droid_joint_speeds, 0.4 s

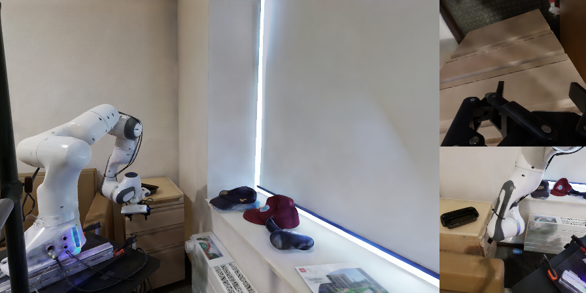R joints 10 61 14 -118 16 199 -39, 538 224 -107, 29 19 -94, -57 82 -1, 85. Camera -377 -814 531, 88 45 -13, 46 -89 1

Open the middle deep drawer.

[0.02, -0.01, -0.06, -0.04, -0.17, 0.02, 0.17, 0.01]
